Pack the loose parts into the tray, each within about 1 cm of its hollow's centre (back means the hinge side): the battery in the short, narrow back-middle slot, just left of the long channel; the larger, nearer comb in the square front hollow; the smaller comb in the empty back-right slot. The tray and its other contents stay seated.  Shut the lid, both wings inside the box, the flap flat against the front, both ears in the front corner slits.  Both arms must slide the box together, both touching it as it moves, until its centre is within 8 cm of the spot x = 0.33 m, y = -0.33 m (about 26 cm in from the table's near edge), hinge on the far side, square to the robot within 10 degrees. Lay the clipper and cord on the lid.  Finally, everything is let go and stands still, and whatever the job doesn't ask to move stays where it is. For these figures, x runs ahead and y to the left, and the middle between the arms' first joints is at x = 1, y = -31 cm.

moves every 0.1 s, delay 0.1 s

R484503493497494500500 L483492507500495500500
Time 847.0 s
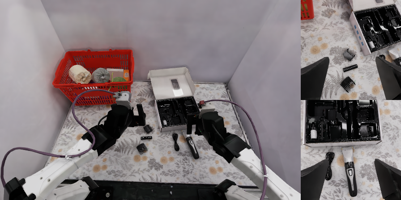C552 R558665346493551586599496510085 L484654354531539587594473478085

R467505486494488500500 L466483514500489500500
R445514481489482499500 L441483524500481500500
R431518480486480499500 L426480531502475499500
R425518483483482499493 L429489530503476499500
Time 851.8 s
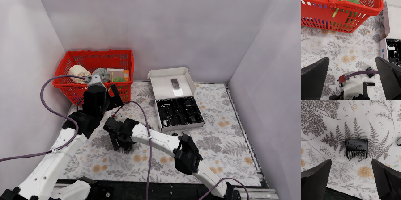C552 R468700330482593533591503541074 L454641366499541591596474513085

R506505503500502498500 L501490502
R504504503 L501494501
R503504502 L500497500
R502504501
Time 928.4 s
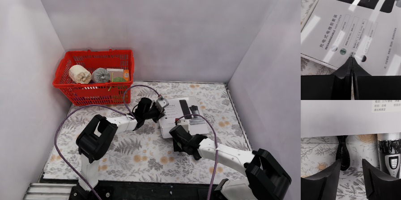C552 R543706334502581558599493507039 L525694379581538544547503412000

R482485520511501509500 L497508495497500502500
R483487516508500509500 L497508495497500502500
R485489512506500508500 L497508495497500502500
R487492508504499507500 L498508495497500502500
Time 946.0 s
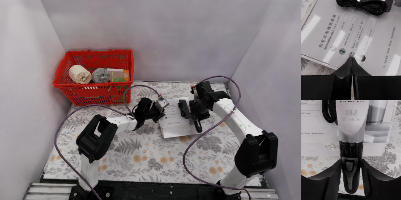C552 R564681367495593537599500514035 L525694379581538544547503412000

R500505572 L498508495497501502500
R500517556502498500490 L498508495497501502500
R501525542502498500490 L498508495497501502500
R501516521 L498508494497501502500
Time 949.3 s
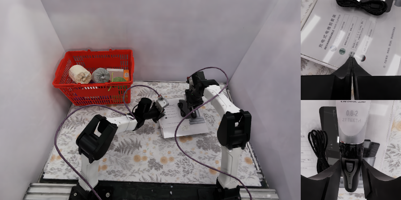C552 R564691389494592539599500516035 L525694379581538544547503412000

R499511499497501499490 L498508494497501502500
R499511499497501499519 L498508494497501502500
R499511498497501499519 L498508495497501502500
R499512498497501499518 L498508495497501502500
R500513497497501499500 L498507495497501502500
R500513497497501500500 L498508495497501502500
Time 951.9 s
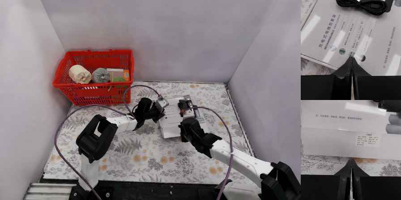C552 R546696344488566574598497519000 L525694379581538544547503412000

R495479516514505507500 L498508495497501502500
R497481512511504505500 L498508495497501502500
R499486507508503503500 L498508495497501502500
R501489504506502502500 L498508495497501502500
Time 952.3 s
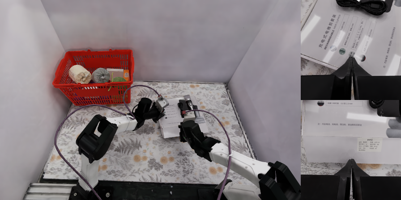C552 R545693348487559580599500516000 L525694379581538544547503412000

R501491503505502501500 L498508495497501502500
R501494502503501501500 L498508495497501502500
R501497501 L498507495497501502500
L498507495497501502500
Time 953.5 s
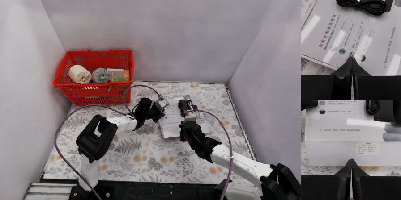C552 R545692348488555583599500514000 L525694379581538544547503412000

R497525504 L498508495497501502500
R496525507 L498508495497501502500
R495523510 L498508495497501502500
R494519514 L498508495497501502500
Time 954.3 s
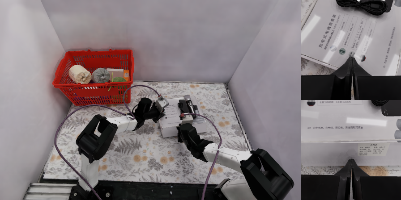C552 R544704353489555583599501513000 L525694379581538544547503412000

R494506518 L498508495497501502500
R494503517 L498508495497501502500
R492499518 L498508495497501502500
R491496518502497500500 L498507495497501502500
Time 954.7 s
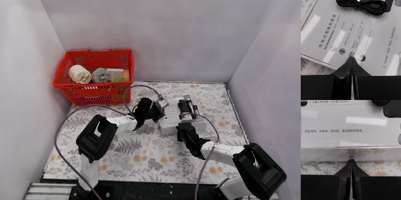C552 R545707355489557582599500513000 L525694379581538544547503412000

R491495519502498500500 L498507495497501502500
R492494517502498501500 L498508495497501502500
R492494515502498501500 L498508495497501502500
R492493513502497501500 L498508495497501502500
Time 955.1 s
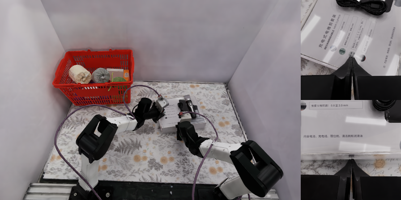C552 R545707356490557582599500513000 L525694379581538544547503412000

R492493513502498501500 L498507495497501502500
R493493513502498501500 L498508495497501502500
R492493513502498501500 L498508495497501502500
R493493511502498501500 L498508495497501502500
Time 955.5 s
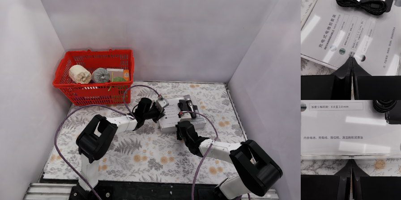C552 R544707357490557581599499513000 L525694379581538544547503412000

R494494508502498501500 L498508495497501502500
R494494506503498502500 L498508494497501502500
R495494505503499502500 L498508494497501502500
R495494505503499503500 L498508494497501502500
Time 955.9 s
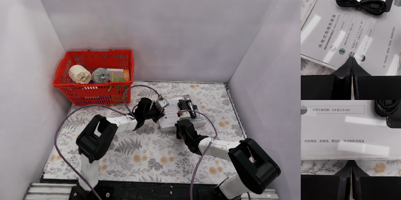C552 R544707358489558581599498515000 L525694379581538545547503412000

R495494505503500503500 L498508494497501502500
R499494492503500503500 L498508494497501502500
R504494479503500503500 L498508494497501502500
R519482482498495498500 L500494497500501500500
R536470487492492493500 L501481501503500498500
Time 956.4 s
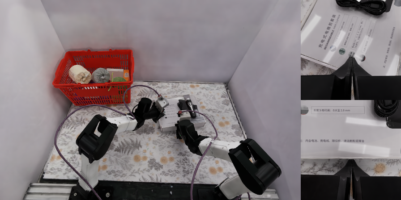C552 R544704358486554583599500516000 L525694379581538545547503412000

R556469494482483486500 L500473501505500497500
R572474500473477481500 L501465500506500496500
R575486504472466485500 L501461500507500496500
R570506496469455490500 L501456501508500495500
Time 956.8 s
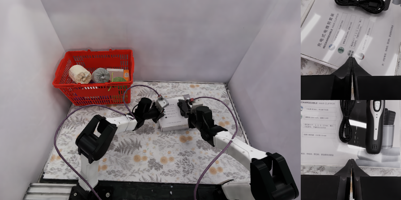C552 R565682370484557581597492524000 L524694378580540544547502412000

R558535495473447499500 L502453504510500494500
R545551497479443509500 L503449506512500493500
R526555505493444519500 L490457510511496493500
R511549515505446526500 L476465513509492494500
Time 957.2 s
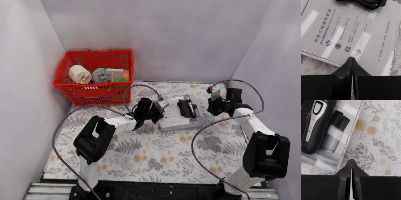C552 R592689382458567561580495560000 L523694376580542543547501412000

R486539519512452528500 L463483519507487495500
R467528521515458528500 L454501528504483497500
R459513503509470522500 L462513533503483498500
R462501488503480517500 L474519535503485498500
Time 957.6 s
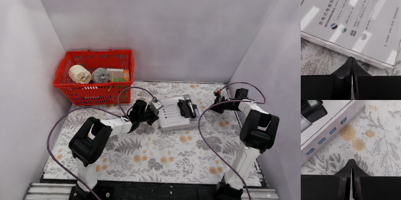C552 R596703397427548549552492585000 L511702376573548548556497418000

R470495476496488513500 L494498532508491495500
R476495475492493511500 L503475530513494493500
R479499476490495509500 L505467527514496493500
R480503474488496509500 L504467525513497493500
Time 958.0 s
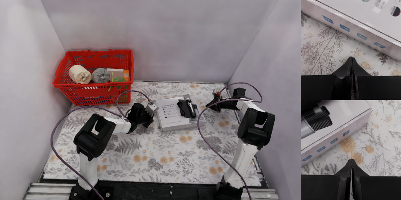C552 R593700397422542546545488588000 L509710378570552550561495421000

R482504475488497508500 L504467524513497494500
R486505478488498506500 L504467524513497494500
R491506481490500505500 L504467523513497494500
R495506484491500503500 L505468522512498494500
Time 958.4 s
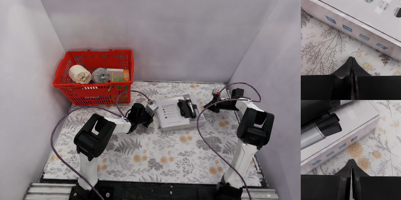C552 R589700394418540541543495590000 L508710379568551552562496422000

R498504489494501502500 L506470519511499494500
R500499495497501500500 L506473516510500494500
R501498499 L505477512508500495500
R501497500 L504484506505500497500
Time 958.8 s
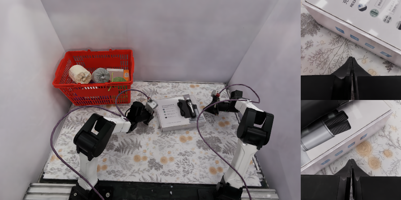C552 R588702391417540539543501590000 L509705383569544557563500423000

R502496501 L503490502
R502496501 L502494500
R502496501 L501495499
R502496501 L501496498
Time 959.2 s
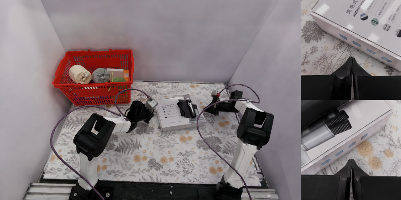C552 R588702391417540539543501590000 L509703384570542558564500423000

R502497501 L501496498
R502499501 L501497498
hold
R501502500 L500503498
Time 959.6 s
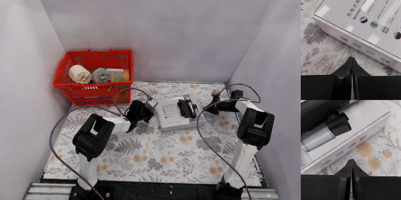C552 R588701391417540539543500590000 L509701384570541558564501423000

R501502501 L500504498
R501502501 L500504498
R501502501 L500504498
R501501501 L500504498
L500504498
R492502503500499499500 L509505497
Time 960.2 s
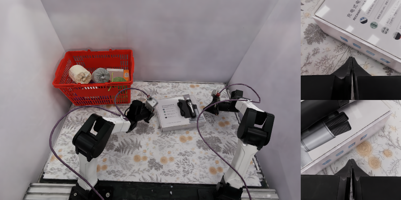C552 R588701391418541539543501590000 L509701384570541558564501423000

R482504505500498499500 L517507496498500500500
R474504503 L523507499
R470503500 L527508501
R476500499 L521513503497498501500
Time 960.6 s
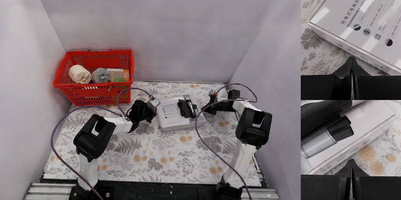C552 R582704391417542537542502591000 L515698384571539558563501422000

R484495502 L514518503496498502500
R483494502 L513516499496500501500
R483495501501497503500 L513513497497502501500
R480495497501496503500 L510512493498503500500
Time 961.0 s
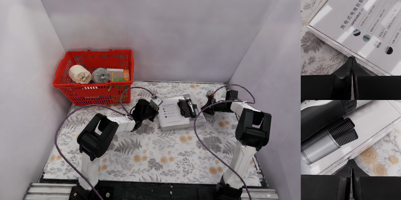C552 R583703392420544541545499589000 L515700386568541561566501425000

R478496493501496504500 L508511490498504500500
R474496486500497504500 L503511485498504500500
R468496479499497504500 L497512480498505500500
R461496469498497505500 L489512471498506500500
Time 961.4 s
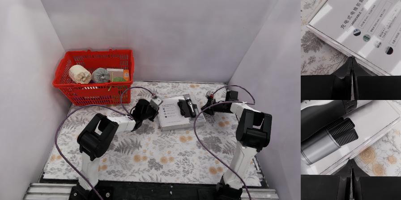C552 R582703390422544543547496588000 L515702385567543561567501426000

R455496465498497506500 L484507467499507499500
R454496463499498506500 L482498467501508497500
R455496464499498506500 L483493469503509496500
R457495466500499505500 L486492468504511496500
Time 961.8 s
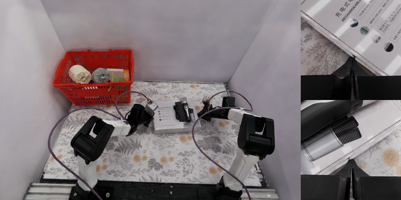C552 R573703378422545544548498588000 L505705377565547559568499426000

R458495468500499505500 L488492467504512496500
R459496468501499505500 L488491467505512496500
R460495468501499505500 L489491467505513495500
R460496467501499505500 L489491467505513495500
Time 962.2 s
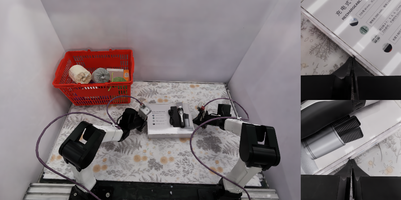C552 R564703367423545546551499586000 L496705369566548558567500426000

R460495467501499505500 L490492467504514495500
R460495468501499505500 L490492466504514495500
R461495468501499504500 L491492465504515495500
R464495472501499504500 L494493466504515495500
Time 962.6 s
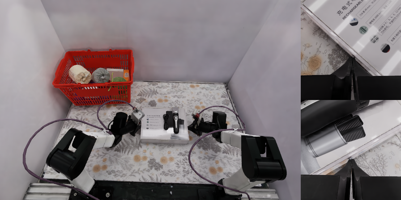C552 R555703356424544548553499585000 L487704362566547558566500425000

R468495477501499504500 L498494469503515495500
R477494487501499505500 L506496475502514495500
R483494495501498505500 L513497479501514495500
R486494500502497505500 L516499482501514495500
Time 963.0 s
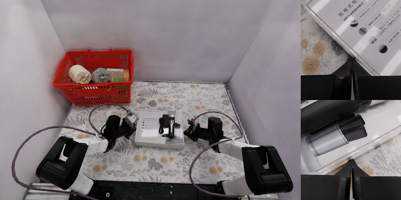C552 R550703350426545550556500583000 L483702359567545558565502424000

R487495500502495504500 L516499482500513495500
R487495500503495504500 L516499482500513495500
R487494500503495503500 L516499483500513495500
R487494500503495503500 L516499483500512495500
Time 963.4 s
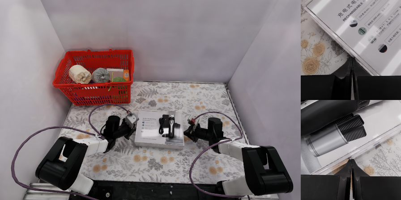C552 R550703350426544550556500583000 L483702359568545558564503423000

R487495500503494503500 L516499484499512495500
R487495500503494503500 L516499484499512495500
R500495500503494503500 L503500484499512495500
R513495500503494503500 L490500484499512495500
R526490500503494503500 L478495484499511495500
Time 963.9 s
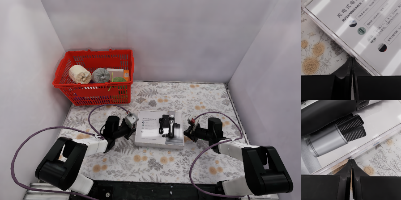C552 R550703350425543549555501583000 L483702357571543555560502420000

R536486500502495502500 L467492487499508498500
R539471501502496500534 L461483487498506500534
R536456501503495500534 L462476486496505502534
R529446498502494500540 L470464486495505502540
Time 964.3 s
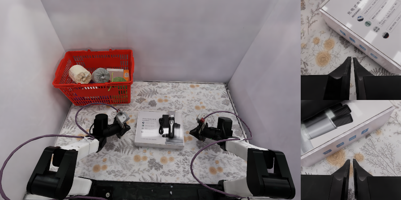C552 R563696351425541551556500583032 L471694357574539555559502419032

R523444493499494500519 L477454490495505502519
R511465489496495501514 L487472488493505501514
R503485487495495502505 L493496486491504501500
R499501487494496502500 L498516485489504501500
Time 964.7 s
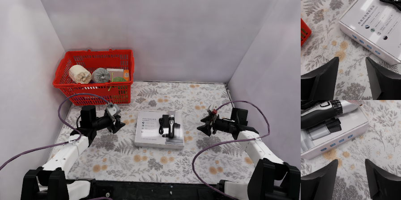C552 R568681351423541550553497584051 L466677357575537555556507418050

R500503493496497501500 L498519488490502501500
R502501498 L498515493493502500500
R503499501 L498512495494501500500
R503498502 L498510497496501500500
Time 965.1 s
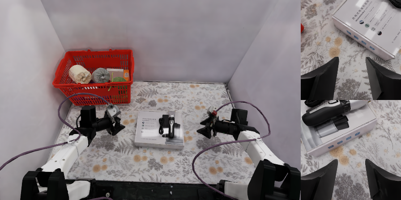C552 R568682349422542547552500586051 L466680355576540551555502416050

R502499503 L498507498
R501501502 L499502500
R500502501
hold
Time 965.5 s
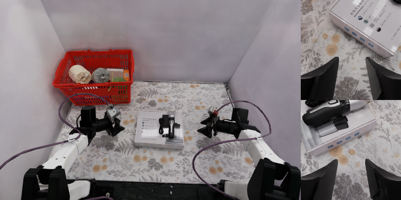C552 R568682349422542546551500586051 L466682354576542549555500416050

hold
hold
hold
hold
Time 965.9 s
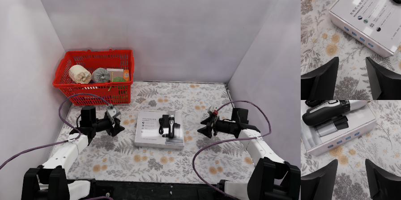C552 R568682349422542546551500586051 L466682354576542549554499416050

hold
hold
hold
hold
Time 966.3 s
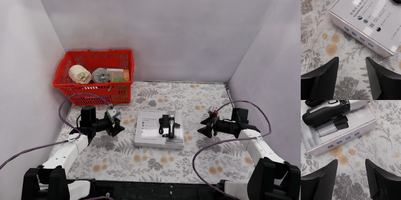C552 R568682349422542546551500586051 L466682354576542549554499416050

hold
hold
hold
hold
